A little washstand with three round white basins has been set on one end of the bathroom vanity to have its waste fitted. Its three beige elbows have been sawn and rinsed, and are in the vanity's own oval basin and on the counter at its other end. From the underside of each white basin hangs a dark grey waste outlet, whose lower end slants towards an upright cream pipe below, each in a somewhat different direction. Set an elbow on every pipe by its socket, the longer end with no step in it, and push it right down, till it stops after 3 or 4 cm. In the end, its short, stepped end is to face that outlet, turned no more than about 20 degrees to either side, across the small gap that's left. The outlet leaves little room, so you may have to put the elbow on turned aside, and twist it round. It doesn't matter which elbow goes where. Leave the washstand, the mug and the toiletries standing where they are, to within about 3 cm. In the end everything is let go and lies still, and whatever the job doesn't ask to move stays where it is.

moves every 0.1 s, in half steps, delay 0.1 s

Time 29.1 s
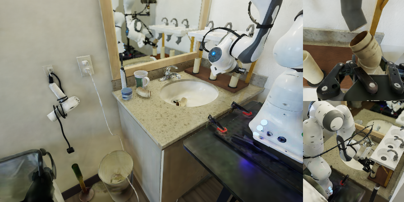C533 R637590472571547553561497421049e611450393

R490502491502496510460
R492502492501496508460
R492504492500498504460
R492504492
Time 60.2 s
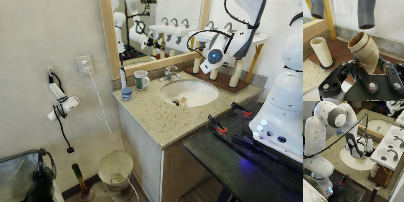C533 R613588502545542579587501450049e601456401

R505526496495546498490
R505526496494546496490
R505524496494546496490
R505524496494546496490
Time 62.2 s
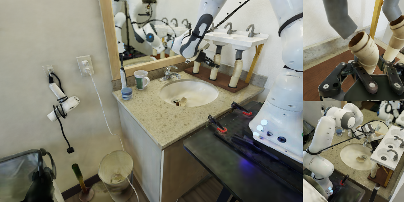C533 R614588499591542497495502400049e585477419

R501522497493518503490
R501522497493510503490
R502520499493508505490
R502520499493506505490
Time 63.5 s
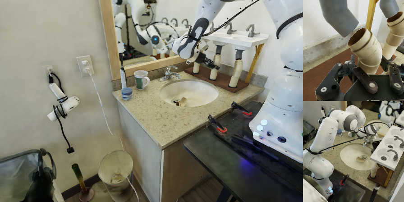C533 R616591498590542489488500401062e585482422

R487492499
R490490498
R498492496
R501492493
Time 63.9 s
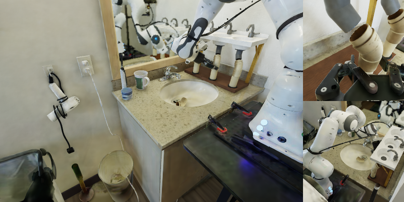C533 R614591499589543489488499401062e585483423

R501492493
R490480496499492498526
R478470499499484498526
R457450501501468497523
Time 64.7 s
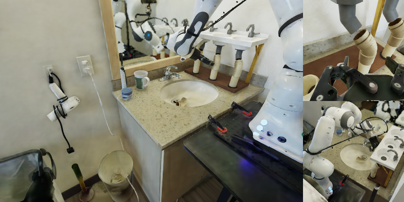C533 R602583501589544510511499401088e584475415

R448512474508442508500
R450536465509444511500
R452552458511444515500
R452562453510446518500
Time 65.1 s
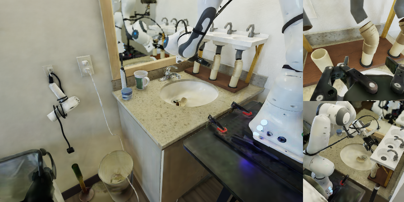C533 R593587498581548535538503408088e584468408

R455568450509450520500
R467554458505462517500
R468554459503464518500
R464558461502464521500
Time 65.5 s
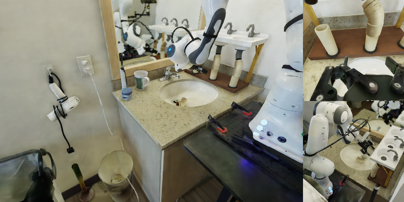C533 R586597492567553552557508418088e585465405

R465554465502466521500
R463562459500466522500
R460566458499466524500
R464562461497470523500
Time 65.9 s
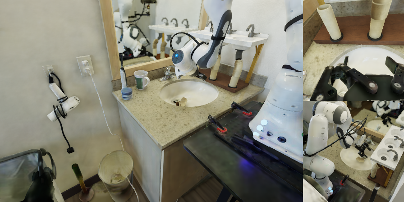C533 R581605488554558561567514427088e585464404

R463570459495470524500
R462578462491468525500
R469574468492472523500
R470582469489474524500
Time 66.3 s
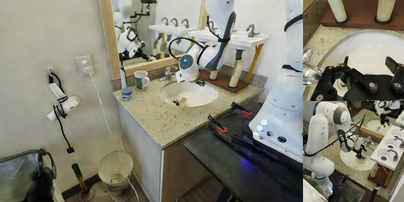C533 R574615482534566567577521440088e585466405

R465588469488472527500
R470578476489478524500
R468582477487478525500
R464580481484478524500
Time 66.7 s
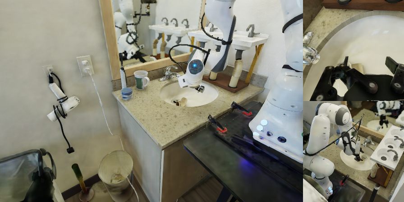C533 R570624478518571568582527449088e584469409

R463574485486480523500
R469570487485484521500
R471564488486486519500
R474560489488486518500
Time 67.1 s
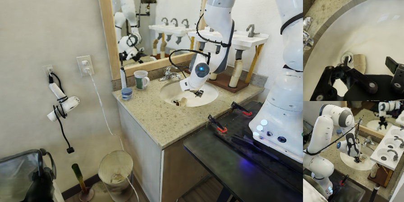C533 R566631476505576565583533455088e585473414

R476552490489488515500
R483544490490492513500
R485540491489492511500
R485538491490492513500
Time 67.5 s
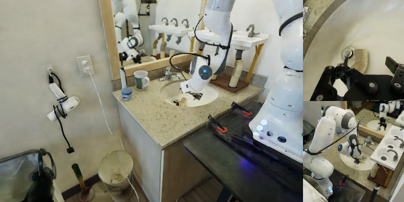C533 R564636475498577563583536459088e586476417

R485538491490492513500
R488538492490492513500
R490536491491494510500
R491532493492496508500
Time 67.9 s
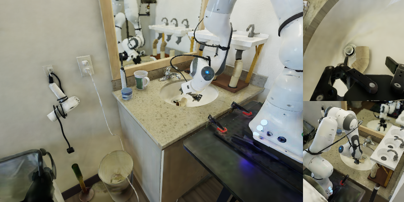C533 R562638475492578562583539461088e587477419

R492526492492498506500e511518521
R492522492493498505500e510516518
R494520492493498505500
R497518493494496502500
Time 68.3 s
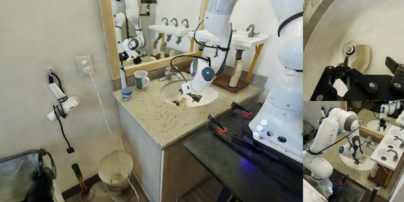C533 R562639475491578561583540460088e588479421

R497518493494496502500
R498516494
R497512497
R497508499
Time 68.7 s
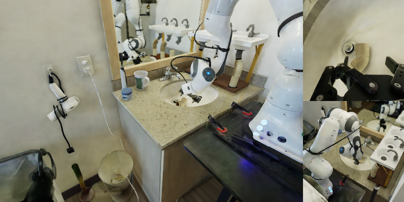C533 R562641474490580560583540461088e589480422

R497502499
hold
hold
hold
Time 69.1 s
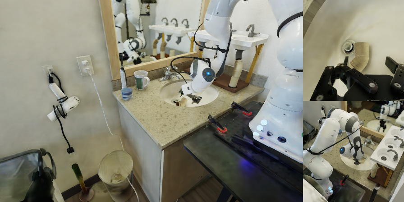C533 R561642474490580559583540461088e589480423

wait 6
R497514514502500499482
R495530528503502497482
R492544538502502495485
R494556542502502495495
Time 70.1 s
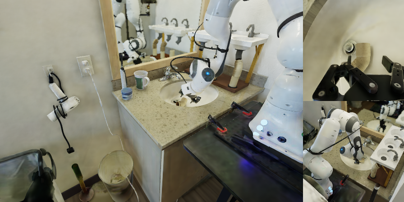C533 R560642477489579560582541461070e588482424

R499558538501502493500
R500554530501500493500
R501544523501500493500e499544524
R500536522501500493500e503536523
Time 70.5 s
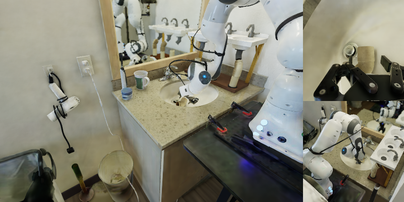C533 R559648480490579560582541461070e587487426

R502532519499500494500
R503530518
R503530518
R502530514
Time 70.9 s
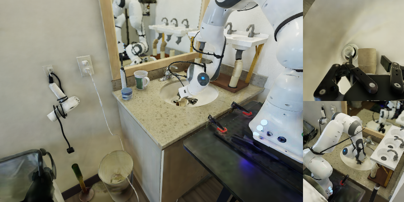C533 R559651483490579561583540461070e587491428

R501530513
R501524508
R502520504
R503516501
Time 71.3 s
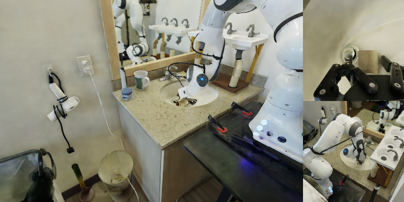C533 R559653485490579561583540461070e587493429

R503514501
R503514501
R503512501
R504510500
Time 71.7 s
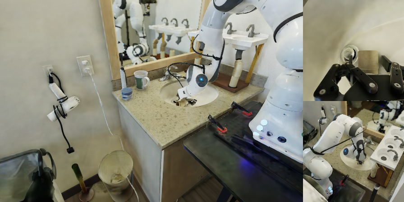C533 R559653485491579561584539461070e587493430

R504510498
R506510498
R506510498
R506510498
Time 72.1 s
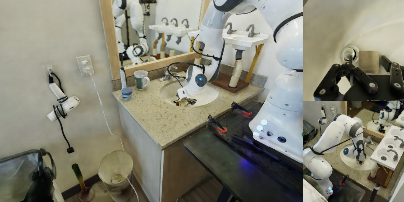C533 R559653485492579560584538461070e588493430

R506510498500502500460
R506510498500502500460
R505510496500502500460
R503510497500502500460
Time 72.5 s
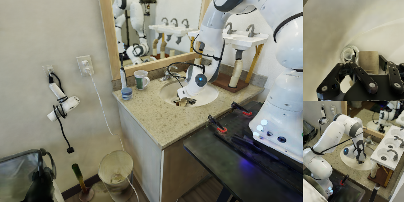C533 R559653485492579560584538461053e588493430

R503508497500502500460
R503508497500502500460
R503508497500500500460
R503508497
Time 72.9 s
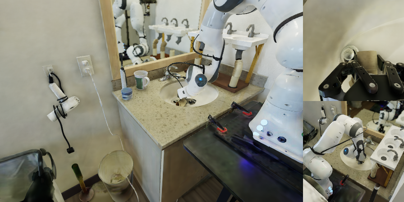C533 R559653485492579560584538461049e588493430

R503508497
R503508497
R503508497
R503492492
R503478488
R504458483502508504490
R504438479504516509490
R502416473508526514490
R501394476513532521490
R502378480517538525490e526400450
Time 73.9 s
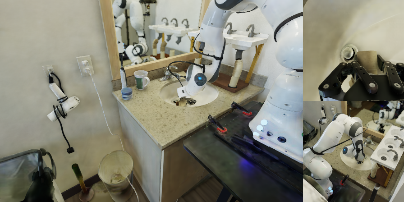C533 R558650482495580560577542452049e589489428

R505372481519542529490e530396444
R511368480521544530490
R516368480522546532490
R516370480523546534490
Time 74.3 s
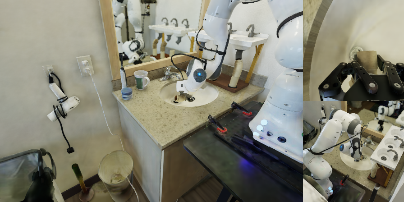C533 R557638480497576565559554440049e591480424

R516370480525546533490
R517372484525544533490
R521374487525544533490
R523378492526542535490
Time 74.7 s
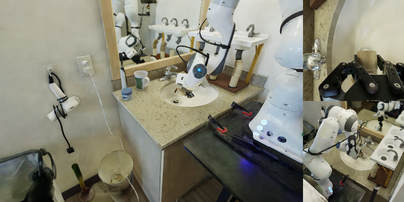C533 R557625478501571570534566433049e594471417

R526380495527542534490
R528384503527542534490
R529388507527542534490
R530392513528542536490
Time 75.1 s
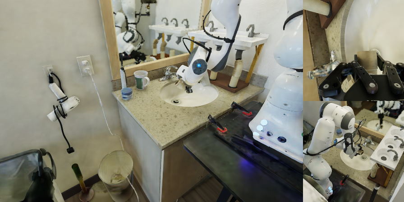C533 R558614479505566575508575434049e596465411

R529398518530542535490
R532402523530542535490
R531406526530542535490
R532410530530540535490
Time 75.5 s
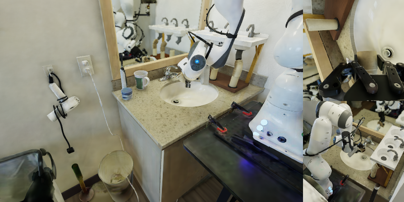C533 R560605483511560579481580443049e598461407

R533414532530540535490
R533416536530540535490
R532420539530540535490
R530422544530540535490
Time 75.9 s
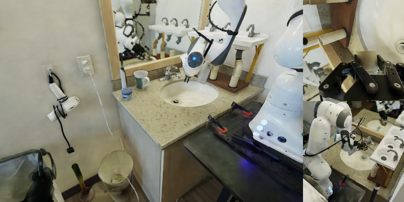C533 R564598488518554582457579457049e599459405

R529424547530540535490
R529428547530540535490
R527430549530538535490
R527432549532538534490
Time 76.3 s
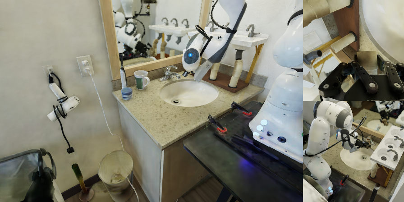C533 R567592496526550583436573476049e600458404

R529436548532538534490
R529440547532538534490
R529446547530538535490
R527452547530538535490
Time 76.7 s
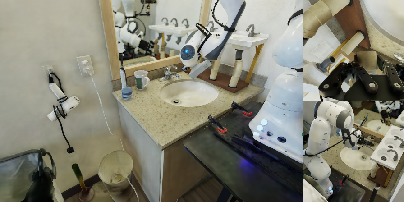C533 R571586503533546582421562497049e601459405

R527456549532538534490
R527460547532538534490
R526462545532538534490
R525464544532538534490
